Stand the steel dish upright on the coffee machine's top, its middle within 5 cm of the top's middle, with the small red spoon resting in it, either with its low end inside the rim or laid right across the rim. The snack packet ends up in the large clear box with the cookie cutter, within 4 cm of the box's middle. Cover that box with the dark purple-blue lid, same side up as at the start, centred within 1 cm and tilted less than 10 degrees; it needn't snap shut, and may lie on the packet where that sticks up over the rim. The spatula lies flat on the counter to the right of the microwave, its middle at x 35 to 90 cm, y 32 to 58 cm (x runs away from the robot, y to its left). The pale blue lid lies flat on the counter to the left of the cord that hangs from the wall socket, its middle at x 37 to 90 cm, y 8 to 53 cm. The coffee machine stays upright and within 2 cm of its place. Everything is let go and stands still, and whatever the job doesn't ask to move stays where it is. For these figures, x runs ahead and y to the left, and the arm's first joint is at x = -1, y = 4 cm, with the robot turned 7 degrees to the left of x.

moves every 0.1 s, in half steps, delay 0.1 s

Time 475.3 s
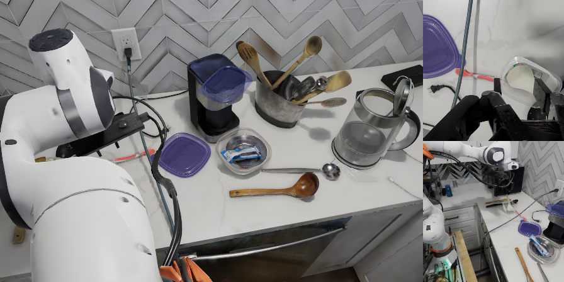C552 R440659367497599512416504446042e489590249

R568474523493488497500
R568474527493488497500
R578474533492486496500
R562480529492488496500
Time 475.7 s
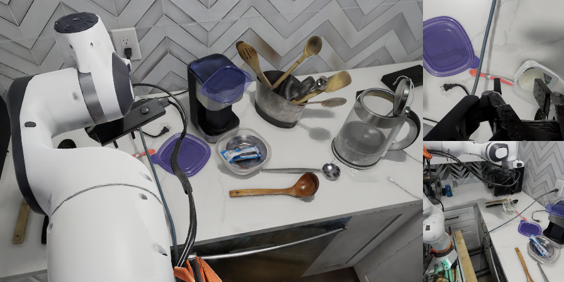C552 R450654371497599511419504441042e490590249

R565482533492488496500
R568484537492488496500
R578480545492486496500
R567486539492488496500
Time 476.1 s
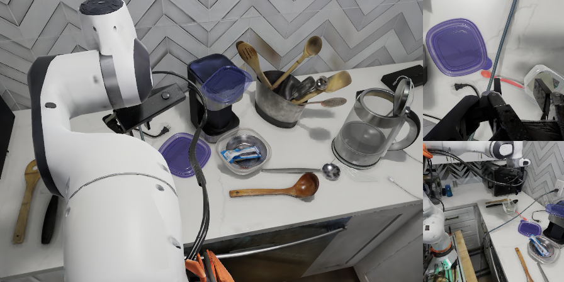C552 R460650375497600510423504437042e491590252

R567486543492488496500
R568486545492486496500
R577484551492486496500
R564488543492488496500
